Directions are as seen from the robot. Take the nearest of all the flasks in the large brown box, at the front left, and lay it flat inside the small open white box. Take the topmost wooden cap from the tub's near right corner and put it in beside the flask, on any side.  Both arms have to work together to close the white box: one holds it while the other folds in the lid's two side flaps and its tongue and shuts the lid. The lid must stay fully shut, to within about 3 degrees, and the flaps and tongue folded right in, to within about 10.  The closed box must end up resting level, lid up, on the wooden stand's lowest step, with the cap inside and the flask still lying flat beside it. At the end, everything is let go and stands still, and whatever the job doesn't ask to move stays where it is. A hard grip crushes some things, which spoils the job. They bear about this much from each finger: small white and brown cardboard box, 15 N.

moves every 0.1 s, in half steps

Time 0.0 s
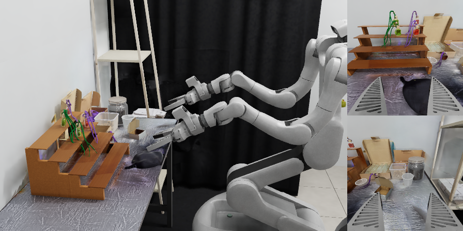C520 R492673761411545507512507599119e645654726 L476678649413548513517505598119e628654612 E500530

R509502476505488495460 L530500498500504500460 B500500503
R517504453511476490460 L560500497500510502460
R517504463509480491460 L558510495500508500460
R517504465509480491460 L561516491500508498460
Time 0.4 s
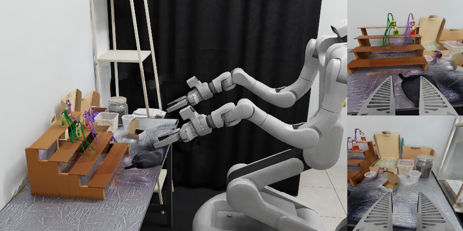C520 R495674753413550498499502600054e646654731 L484677648413547517522504598055e635657608 E500530

R519500449510474488460 L570510496500510498464
R515496461511480490482 L559510491500508498488
R513496466511480492500 L562510493500508500500
R517498451511474490500 L570508494500510500500
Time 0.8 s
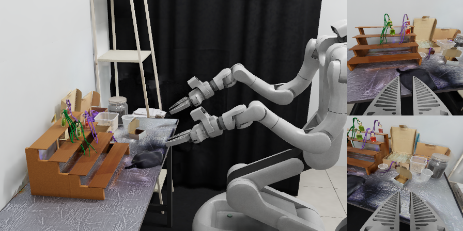C520 R499675743418556488482495598024e645654739 L497677648414546523528504596029e645659603 E500530

R515498463509480493500 L560510497500510500500
R513496466509480493500 L560512495500508500500
R519500449510474488500 L570508496500510500500
R513494464509480491500 L560506495500508500500
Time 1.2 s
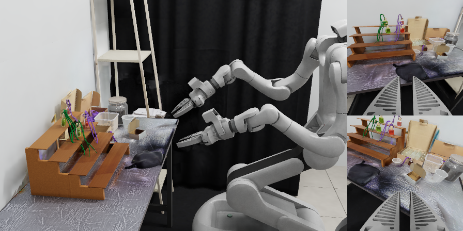C520 R503676734425563479466491594024e642651747 L509677647416546529534504594029e657659597 E500530

R511492466511480492500 L560506495500508500500
R517498453513474490500 L568504498500512500500
R513496466509480493500 L558506498500510500500
R512494470509480493500 L560506497500508500500
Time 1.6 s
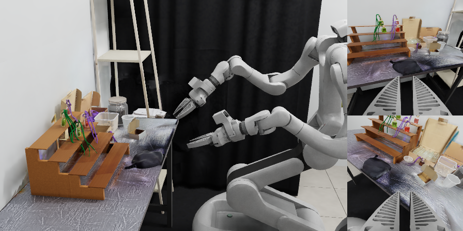C520 R506676725433569472451487586024e638647753 L521677646418545534540504592029e668658592 E500530

R519500453510476488500 L570504498500510500500
R511496468509482491500 L558506498500510500500
R510492470509480493500 L560508497500510500500
R518498457511474490500 L570504498500510502500
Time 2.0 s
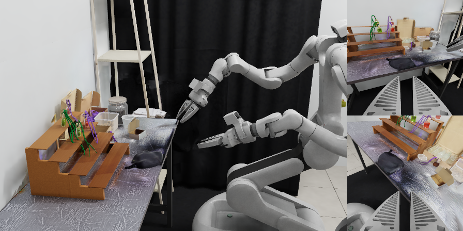C520 R510677716444576467436486576024e633641758 L533677645420544540546504589029e679655587 E500530

R509494466509480493500 L561506499500508500500
R507490467509480493500 L563508499500510500500
R515494453511476490500 L570504498500512500500
R507488467509480493500 L561506499500508500500
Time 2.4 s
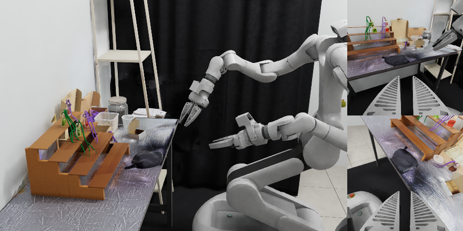C520 R514678707455582465424486563024e626633760 L545678644422544545552505585029e692650583 E500530

R505488467509480493500 L561506499500508500500
R514494456511476490500 L570504498500510500500
R508488460509480495500 L561506499500510500500
R505486463507480495500 L561506499502510500500
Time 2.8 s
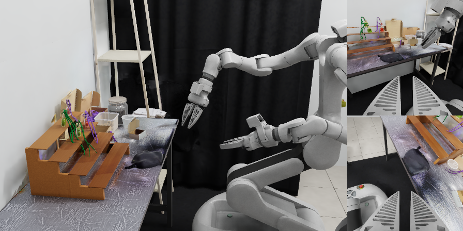C520 R517678699467587464414488550024e620626760 L557678644425543550557505582029e703643581 E500530

R508494460509478493500 L563502499502508500500
R505490463509480493500e466452487 L559504500500508500500
R499486478506490497500e477466493 L535504501
R497484482504492499500 L528502498500504500500
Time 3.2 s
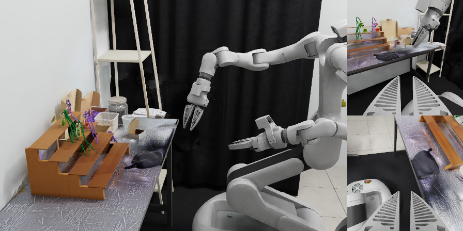C520 R519678693475590465409490539024e615619757 L565678643427543553561505579029e711637580 E500530

R505496481504490497500 L530500498
R507496479503488495500 L530502500502504500500
R504496483504490497500 L526502500
R500494486504494497500 L520502499
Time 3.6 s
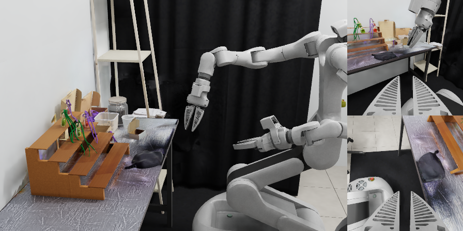C520 R521678689480592466406492533024e612616755 L570678643428542555563505578029e715634580 E500530

R501498490504496497500 L518502497500502500500
R501496490502494500500 L516500500
R501498492502494500500e492480501 L516500500500504500500
R501500492504494497500e490476499 L516502500
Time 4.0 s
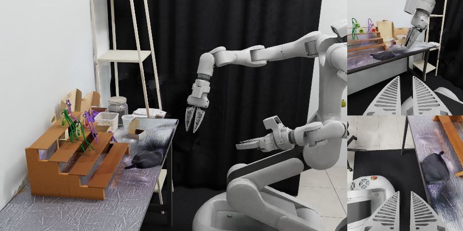C520 R522679687483593467405493529024e611614754 L573678643429542557564505576029e717632580 E500530

R495492497 L510502499
R497492496 L506504499
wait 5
B505500500
B510500499
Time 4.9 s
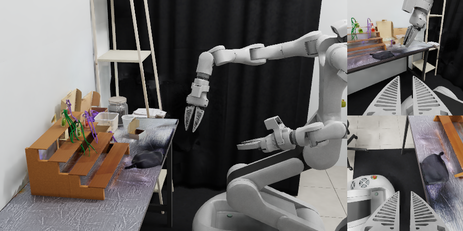C520 R521678687483593467404493528024e609612754 L574678643430542557565505576029e717631580 E500530

B515500499
B519500499
B520500499
B521500499
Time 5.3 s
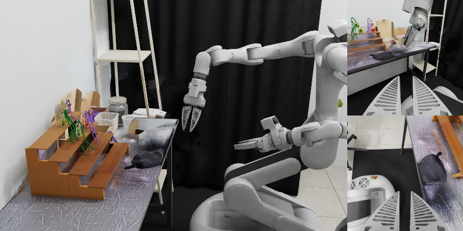C520 R517678687483593467404493528024e606612754 L570678644430542557565505576029e714631581 E500530

B521500499
B521500499
B521500500
B521500500
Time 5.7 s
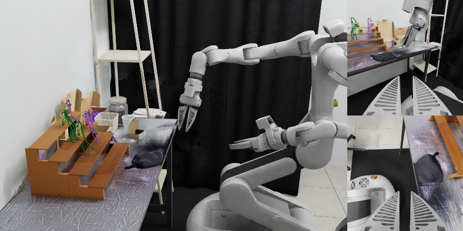C520 R512678688483593467404493528024e601612755 L566678644429542557565505576029e709631581 E500530

B522500499
B522500499
B522500499
B522500499
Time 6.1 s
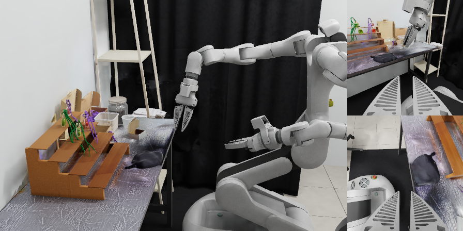C520 R507678689483593467404493528024e596612756 L561678645430542557565505576029e704631582 E500530

B521500499
B521500499
B521500499
B521500499
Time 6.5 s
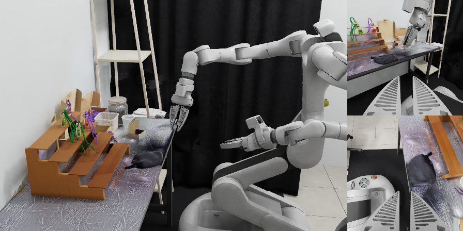C520 R502678690483593467404493528024e591612756 L556678646430542557565505576029e699631583 E500530

B522500498
B522500498
B522500498
B522500499
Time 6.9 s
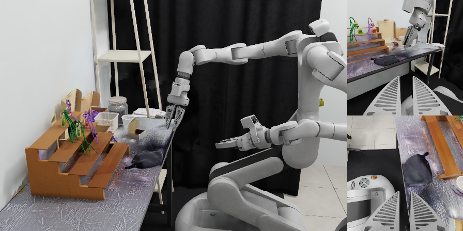C520 R498678691483593467404493528024e587612757 L551678647430542557565505576029e694631583 E500530

B521500499
B521500499
B521500499
B521500499
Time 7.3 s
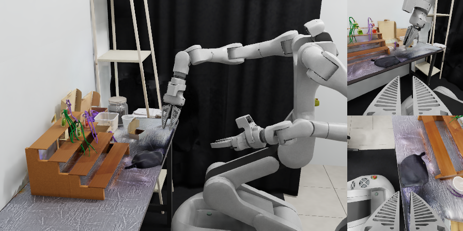C520 R493678691483593467404493528024e582612758 L546678648430542557565505576029e689631584 E500530

B522500499
B522500499
B522500498
B522500498
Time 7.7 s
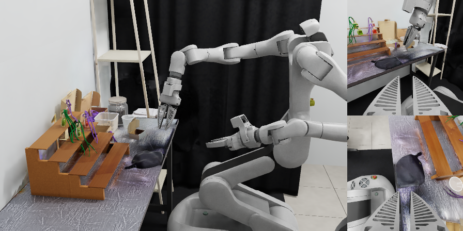C520 R488678692483593467404493529024e577612759 L541678648430542557565505576029e684631584 E500530

B521500498
B521500499
B521500499
B521499499
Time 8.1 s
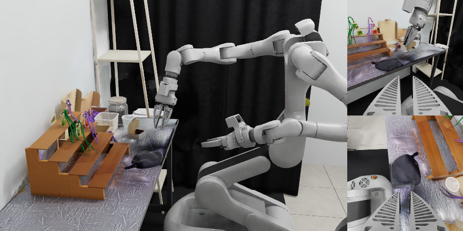C520 R483678693483593467405493529024e572612759 L536678649430542558565505576029e679631585 E500530

B521499499
B522499499
B522499499
B522499499
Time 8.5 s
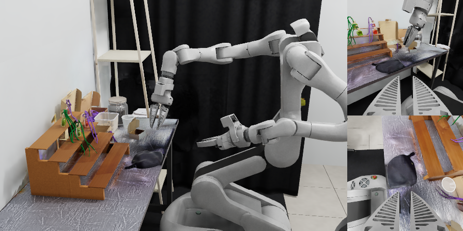C520 R478678694483593467405493529024e567612760 L531678650430542558565505575029e673631585 E500530

B522499498
B521499498
B521499499
B521499499
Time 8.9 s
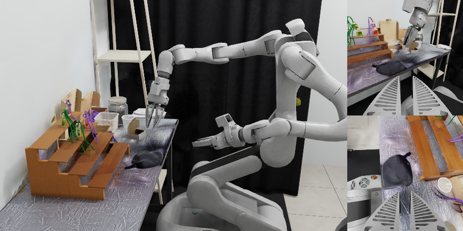C520 R473678695483593467405493529024e563612761 L526678651430542558566505575029e668631586 E500530

B521499499
B522499499
B522499499
B522499498
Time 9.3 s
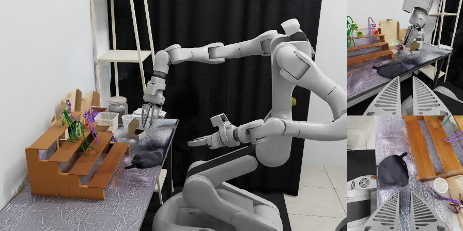C520 R468678696483593467405493529024e558612762 L521678652430542558566505575029e663631587 E500530

B522499498
B521499499
B521499499
B521498499
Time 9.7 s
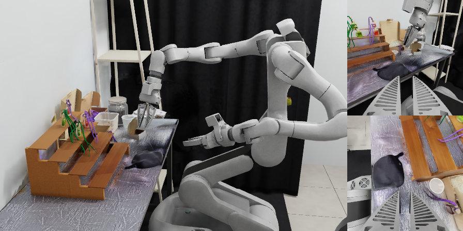C520 R463678697483593468405493530024e553612762 L516678652430542558566505575029e658631587 E500530

B521498499
B521498499
B522498499
B522498498
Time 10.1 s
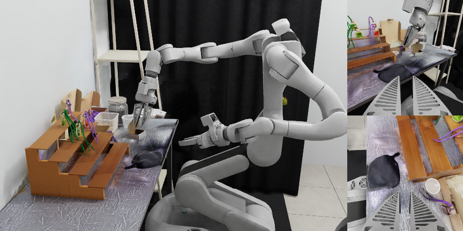C520 R458678698483593468405493530024e548612763 L511678653431542558566505575029e653631588 E500530

B522498498
B522498498
B521498499
B521498499
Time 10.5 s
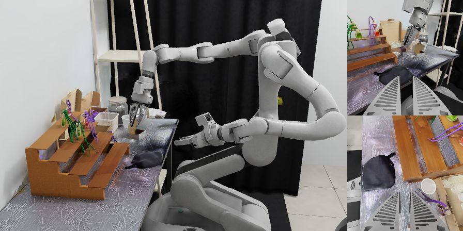C520 R453678699483593468405493530024e543612764 L506678654431542558566505575029e648631588 E500530

B521498499
B521498499
B522498499
B522498499
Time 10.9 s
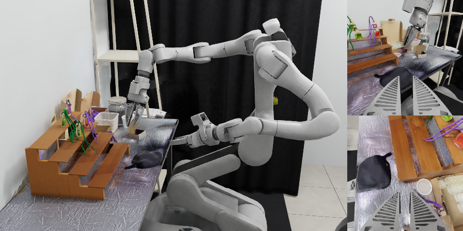C520 R449678700483593468405493530024e539612765 L501678655431542558566505575029e643631589 E500530

B522498498
B522498499
B521498499
B521498499
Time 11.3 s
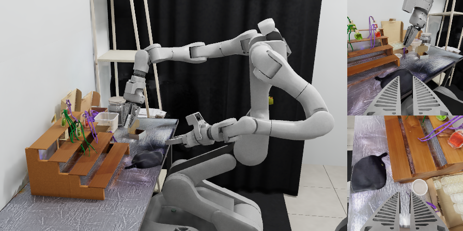C520 R444678701483593468405493530024e534612766 L496678656431542559566505575029e638631590 E500530

B521498498
B521498498
B522498498
B522498499
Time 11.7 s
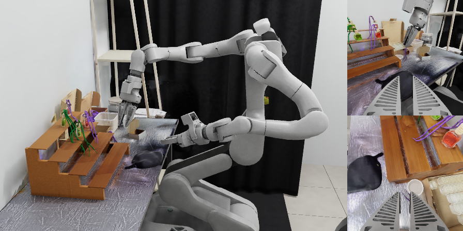C520 R439678702482593468405493530024e529612766 L491678657431542559567505574029e633631590 E500530

B522498499
B522498499
B521498499
B521498499
